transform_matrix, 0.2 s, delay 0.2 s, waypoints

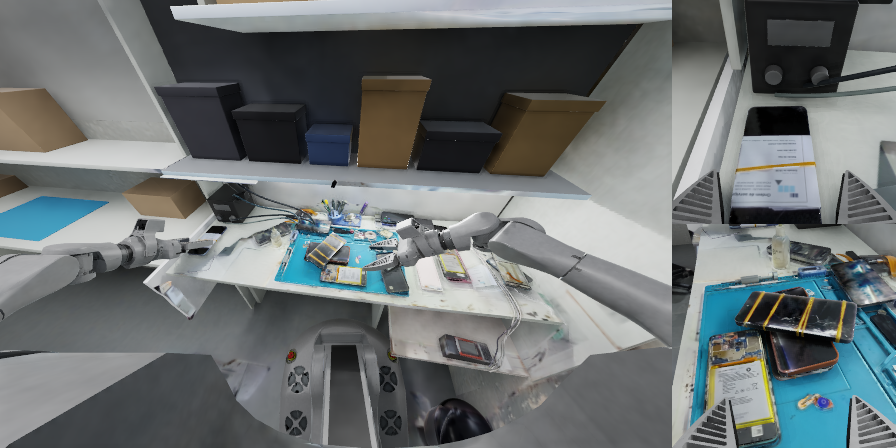R 315 -96 56, 26 73 -63, 94 -34 0, 90. L 408 574 45, 77 -11 -63, -14 -99 1, 93. Base. Camera -108 25 590, 75 0 -66, 0 -100 -1
right matrix: 0.214 0.940 0.264 0.315 0.590 -0.340 0.732 -0.096 0.778 -0.001 -0.628 0.056; gripper: 0.090
left matrix: 0.621 -0.140 0.771 0.408 -0.082 -0.990 -0.114 0.574 0.779 0.008 -0.627 0.045; gripper: 0.093
base: 0.000 0.000 0.000

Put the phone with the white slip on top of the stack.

right matrix: 0.215 0.940 0.264 0.315 0.591 -0.340 0.732 -0.097 0.778 -0.002 -0.629 0.055; gripper: 0.091
left matrix: 0.615 -0.144 0.775 0.446 -0.087 -0.990 -0.116 0.572 0.784 0.004 -0.621 0.026; gripper: 0.094
